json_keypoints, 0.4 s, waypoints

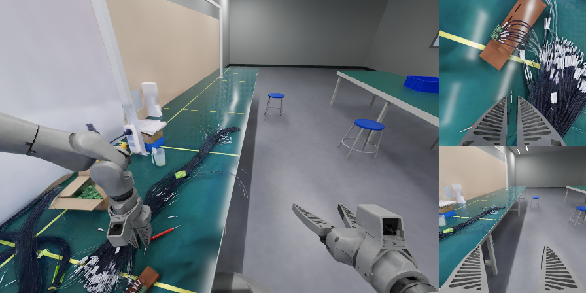R 215 -252 227, 93 1 -37, 0 -100 -3, 119. L 230 291 35, -1 0 -100, -10 100 1, 17. Base. Camera -116 25 639, 85 0 -53, -1 -100 -1
{"right": {"points": [102.9, -253.0, 271.4, 214.5, -182.0, 229.6, 214.6, -321.1, 225.2]}, "left": {"points": [230.3, 290.9, 154.7, 227.7, 309.9, 34.8, 231.3, 272.9, 34.6]}, "base": [0.0, 0.0, 0.000]}

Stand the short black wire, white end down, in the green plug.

{"right": {"points": [103.2, -253.0, 271.5, 214.6, -182.0, 229.5, 214.8, -321.1, 225.1]}, "left": {"points": [229.5, 291.7, 139.7, 226.3, 309.2, 19.9, 229.7, 275.6, 19.6]}, "base": [-0.2, 0.0, 0.000]}
